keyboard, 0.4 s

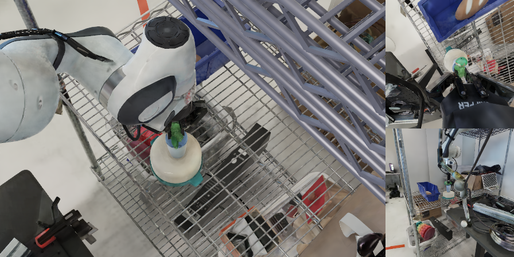R -37 977 485, 0 100 0, 97 0 24, 24. Camera 1140, 0 89 45, 100 0 0

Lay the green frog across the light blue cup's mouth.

> d1 f1 w1 z30
